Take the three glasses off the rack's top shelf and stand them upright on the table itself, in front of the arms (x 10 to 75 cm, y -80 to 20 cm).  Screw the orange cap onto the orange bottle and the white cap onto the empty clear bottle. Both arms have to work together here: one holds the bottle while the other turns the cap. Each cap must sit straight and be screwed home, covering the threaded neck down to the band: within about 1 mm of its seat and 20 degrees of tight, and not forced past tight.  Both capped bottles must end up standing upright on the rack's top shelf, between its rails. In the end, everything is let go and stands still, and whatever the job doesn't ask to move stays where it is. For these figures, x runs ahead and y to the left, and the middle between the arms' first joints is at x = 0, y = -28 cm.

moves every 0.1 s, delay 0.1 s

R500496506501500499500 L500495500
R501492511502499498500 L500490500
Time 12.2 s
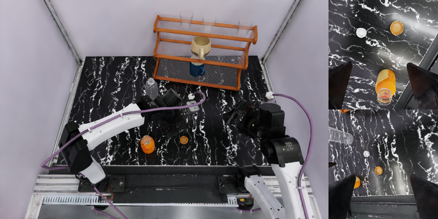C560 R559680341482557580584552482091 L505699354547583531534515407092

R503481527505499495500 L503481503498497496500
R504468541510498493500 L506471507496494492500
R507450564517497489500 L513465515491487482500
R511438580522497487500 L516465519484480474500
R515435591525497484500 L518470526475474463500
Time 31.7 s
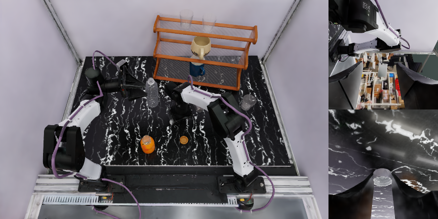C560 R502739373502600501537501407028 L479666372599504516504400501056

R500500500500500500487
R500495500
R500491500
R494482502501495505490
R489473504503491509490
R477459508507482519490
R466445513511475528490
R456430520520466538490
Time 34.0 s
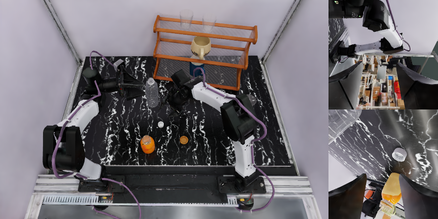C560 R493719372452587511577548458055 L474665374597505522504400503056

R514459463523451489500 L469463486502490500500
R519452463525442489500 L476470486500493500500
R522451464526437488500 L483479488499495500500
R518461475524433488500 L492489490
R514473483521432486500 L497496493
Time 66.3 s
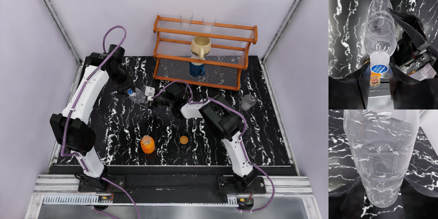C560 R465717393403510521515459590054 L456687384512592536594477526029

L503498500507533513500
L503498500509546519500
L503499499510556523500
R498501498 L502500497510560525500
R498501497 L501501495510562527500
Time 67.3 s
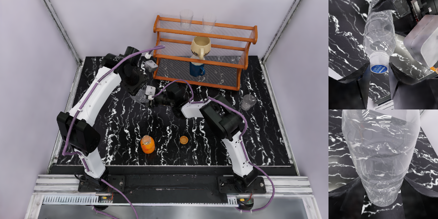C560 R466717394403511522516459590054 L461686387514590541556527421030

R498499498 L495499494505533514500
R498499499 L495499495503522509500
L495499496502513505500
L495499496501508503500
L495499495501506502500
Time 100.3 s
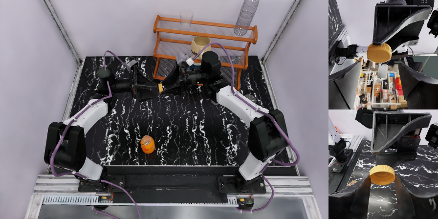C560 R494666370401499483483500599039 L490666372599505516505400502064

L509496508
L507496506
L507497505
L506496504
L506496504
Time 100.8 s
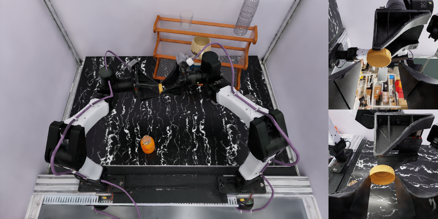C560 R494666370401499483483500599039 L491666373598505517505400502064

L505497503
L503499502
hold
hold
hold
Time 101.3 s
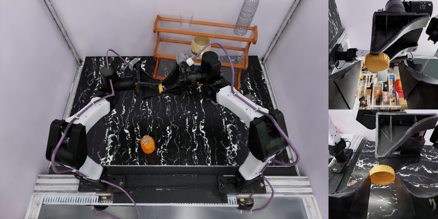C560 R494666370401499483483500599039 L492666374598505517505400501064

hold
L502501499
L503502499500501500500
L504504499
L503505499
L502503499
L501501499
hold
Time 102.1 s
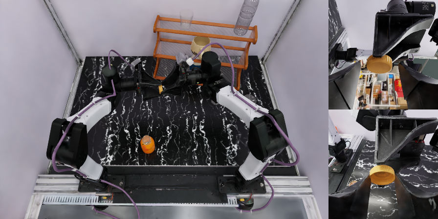C560 R494666370401499483483500599039 L494667373599505516505400502064

hold
hold
L500502499
L500502499
L500503499
L500503499
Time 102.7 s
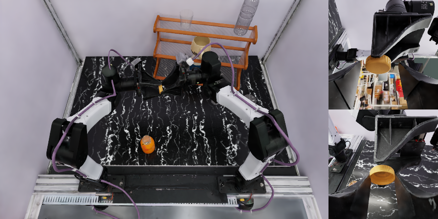C560 R494666370401499483483500599039 L494666373599505516505400501064

L499503499
L499503499
L500503499
hold
hold
hold
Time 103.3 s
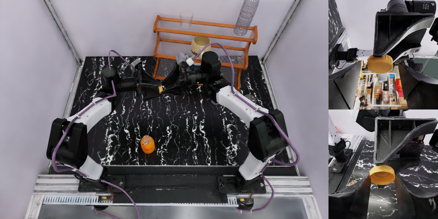C560 R494666370401499483483500599039 L494667373599505516505400501064

hold
L500500500500501500460
L500500500500501500460
L500500500500500500463
L500500500500500500477
L500500500500501500477
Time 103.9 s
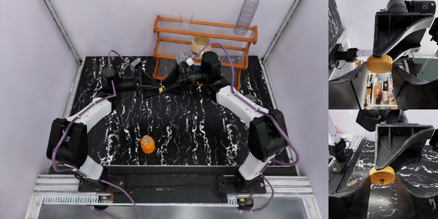C560 R494666370401499483483500599039 L494667373599505516505400502039

L500500500500501500477
R500500500500500500526
R500500500500500500526
R500500500500500500524
hold
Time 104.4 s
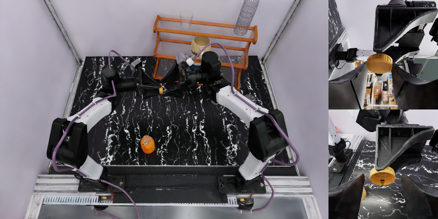C560 R494666370401499483483500599063 L494667373599505516505400502039

L500498500
L499498499
L499498500
R505500500 L499498500
R510500501 L500498499
R517508499500499500500 L500498499
R523516496 L499498500
R524536486500496499526 L500498499
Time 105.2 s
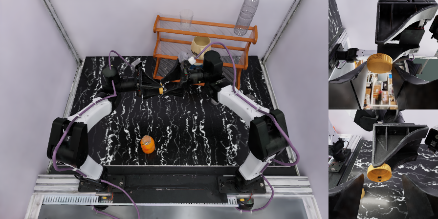C560 R497668372401499486486500599063 L494667373599505516505400502039

R523549476500494499526 L500498499
R511562467503492500519 L499498500
R501567463506490501500 L500498500
R488572462508490502500 L500498500
R479579463508489502500
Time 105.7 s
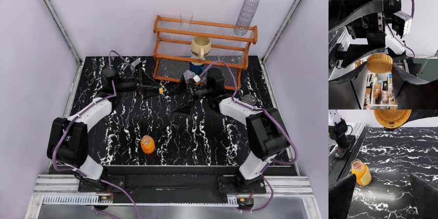C560 R502693364402501482482505598089 L494667373599505516505400502039

R476584458506489502500
R478582455506490502500
R485565457508493503500
R489550460510494503500
R493530470510496504500
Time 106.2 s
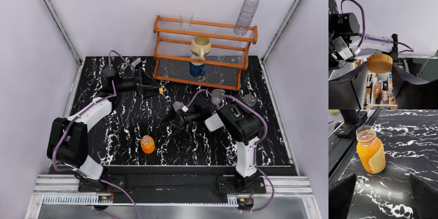C560 R495724349405503469470509595089 L494667373599505516505400502039

R496519478509498504500
R498509487507499503500
R500504491504499502500
R501501493503499501500
R501502493
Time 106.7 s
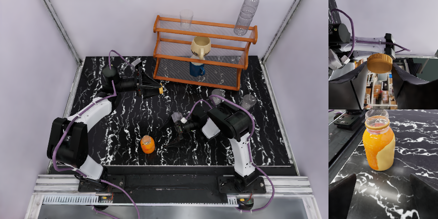C560 R493730344405502468468500595089 L494667373599505516505400502039

R501503493
R502503492
R501503493
R501502494
R500500498
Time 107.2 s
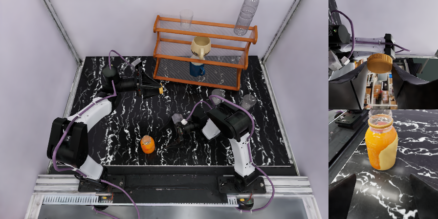C560 R494731343406503467467500594089 L494667373599505516505400502039

hold
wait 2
R497500499
R494501498
R487504496
R480507495
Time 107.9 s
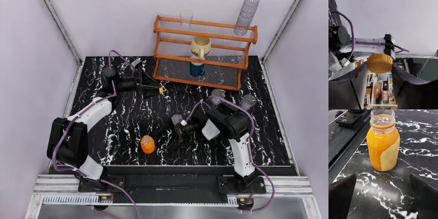C560 R492731341406503466466499594089 L494667373599505516505400502039

R472512493
R465513495
R464510498
R466507500500503501500
R475504503500504502500
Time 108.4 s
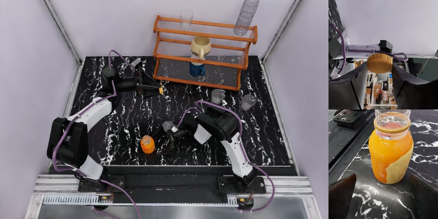C560 R483737336407504464464500593089 L494667373599505516505400502039

R481502505499503502500
R488500507499503501500
R491497508
R493496506
R494496505
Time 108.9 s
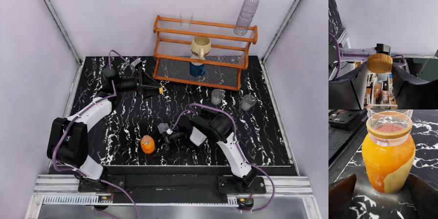C560 R479739336406504466466499594089 L494667373599505516505400502039

R494496505
R494496505
R495496504
R497499502
hold
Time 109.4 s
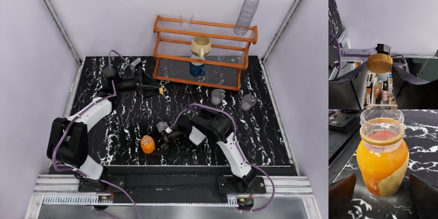C560 R477738337406503467467499594089 L494667373599505516505400502039

hold
hold
hold
hold
hold
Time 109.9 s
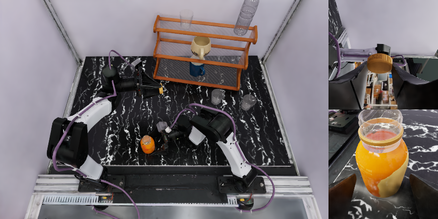C560 R477738337406503467467500594089 L494667373599505516505400502039

hold
hold
R500500500500500501460
R500500500500500501460
R500500500500500501460
R500499500500500500476
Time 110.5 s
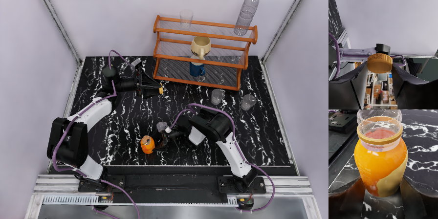C560 R477738337406502467467500594054 L494667373599505516505400502039

R500499500500500500477
R501499500500500500477
R500496500 L498502504496498501490
R500492501 L497504509493497502490
R496484507502506500490 L494511520483494504490
R493477513504512500490 L492518530474491506490
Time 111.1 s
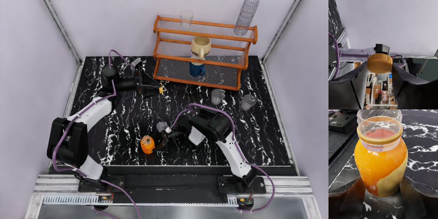C560 R477738337406502467467500594054 L494666374599506516505400504039

R490466525509523499490 L484533542460486509490
R490458534513532499490 L478547548448482512490
R499459545518542496490 L472557545439480514490
R508465555520550493490 L468561537434479515490
R524474561521556489490 L464562523432479515490
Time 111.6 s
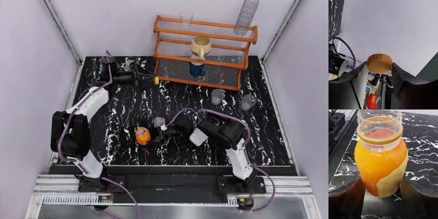C560 R472724346400505501500486599054 L486674390593526527510414549039

R536480565521560486490 L461562511430480515490
R543488568521561482490 L459559497429481514490
R547492570522562479490 L459555486429482514490
R545499569521563476490 L463548473430484512490
R540497568521563475490 L466542464431486511490
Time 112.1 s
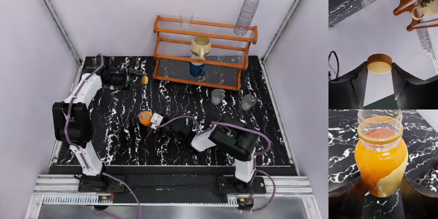C560 R479719364420512558550462578054 L472687395582554520504461592039

R538504556519563474490 L478536459439489509490
R543515541515563471490 L488533459446491507490
R546517522511557472490 L500530463458494505490
R545511508509551475490 L506528470467495504490
R540503499506540480490 L510525478476496503490
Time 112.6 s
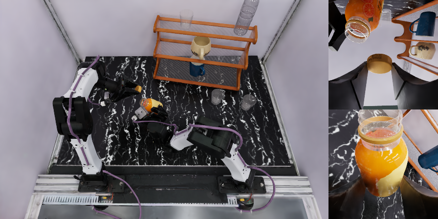C560 R486723380482509598570431519054 L465694387575566497492513599039

R533499496505531485490 L512525480481498502490
R525497495502520489490 L509522482484499501490
R517498497501513492490 L505517486487499501490
R511497498500507495490 L502514488489499501490
R506498499500504496490 L502514487489499501490
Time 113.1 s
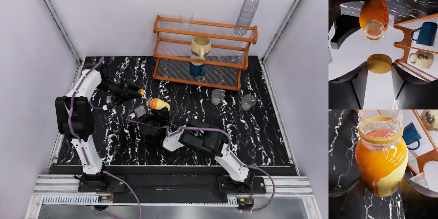C560 R493723379507505600565424499054 L468697385575566493491520597039

R504499499500503496490 L502514487489499501490
R504499499500502496490 L502514486489500501490
R503499500500502497490 L502511488490500501490
L501507491492500501490
L501506494494500501490
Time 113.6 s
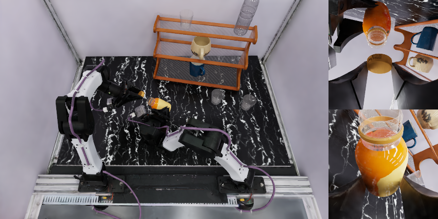C560 R494722379510505599562422498054 L469699382574566490490526596039

L500504496496500500490
L500502497
hold
hold
hold
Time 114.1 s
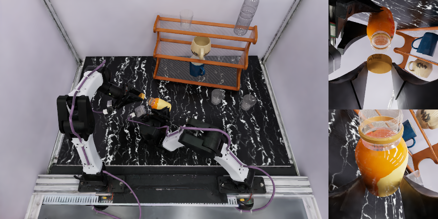C560 R494723379510505599562421497054 L469700381574566487490530595039

hold
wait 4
L502501501501500500504
L505503501
L511509501
L517513501
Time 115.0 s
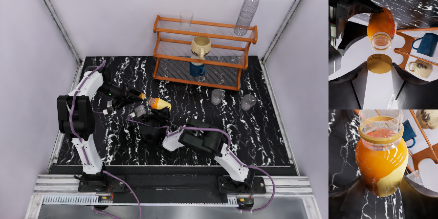C560 R494722379510505599562421497054 L469701381574566486490531595039

L520515502
L521515505503499499500
L517511507503499499500
L515509508503498498500
R498499500 L512506506502499499500
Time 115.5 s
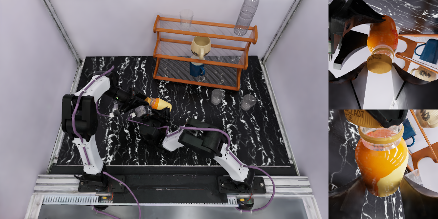C560 R495723379512505599561421497054 L476707380574566486491530595039

R498497500 L510506503
R498496500 L507505500
R498496500 L504505499
R497496500 L504504499505504499500
R499497500 L503503500510509499500
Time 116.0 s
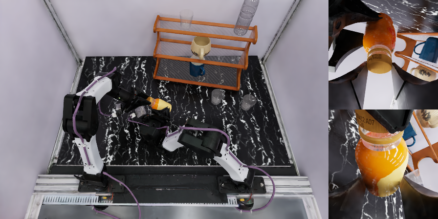C560 R495723379511505599561421497054 L477708381574566487491529595039

R499497500 L503503502520517498500
R499497500 L503503503528525497500
R499497500 L503502504534530496500
R499497500 L503501504538532496500
R499497500 L502499504540533496500
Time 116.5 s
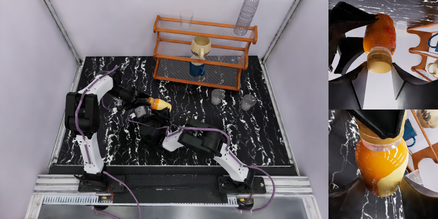C560 R495724379511505599561421498054 L477709381574566487515504599039

R500497500 L502498505541534496500
R500497500 L503497505542535496500
R500497500 L503497505543535495500
R500497500 L503497505538530496500
R500497500 L503497504533526496500
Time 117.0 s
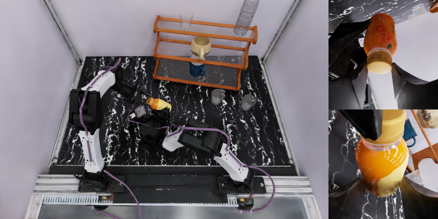C560 R495723379511505599561421497054 L477710382573567488545466583039

R500497500 L502497504523518497500
R500498500 L502498504516512498500
R500498500 L502498503510507499500
R500498500 L502498503507505499500
R501498500 L502498504506504500500
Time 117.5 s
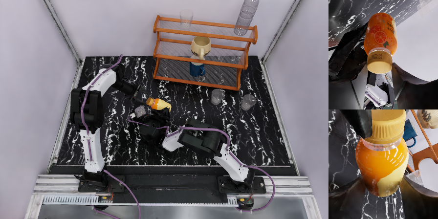C560 R495723379510505599561421498054 L477710383573568489556451566039

R501498500 L502498504505503500500
L502498504504502500500
L502500503503501500500
L502501503
L501501503
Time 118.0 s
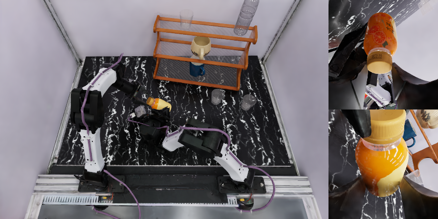C560 R495723379511505599562421497054 L477710383573568489558448563039

L501501503
L501501502
L501501502
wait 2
L499499502509507499508
L499498502517514498500
L500496502533528497500
R498501499 L500496501544538495500
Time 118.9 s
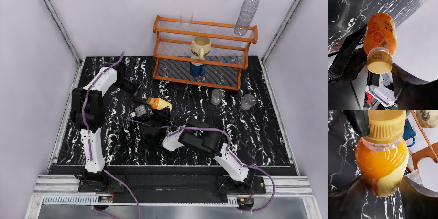C560 R495723379512505599562421497054 L478710384573568490562442554039

R498501499 L500495500553545494500
R497501499 L500495499557549493500
R497501499 L499495497560551492500
R497501499 L499494496561553492500
R497501499 L499493495563555492500
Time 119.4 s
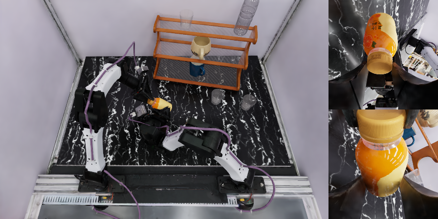C560 R495723379512505599561421497054 L479710387573568493563428471040

L499490494565556492500
L499490494558549493508
L497490494550541494500
L496491496534527495500
L497491497521517496500
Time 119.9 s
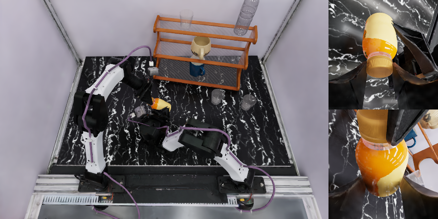C560 R494723379510505599562422498054 L481709387574567493526462411040

R502500500 L497491498512509497500
R502501500 L497491498508505497500
R502501500 L497491498506503498500
R502501500 L496491498505502498500
R502500500 L497491498504501498500
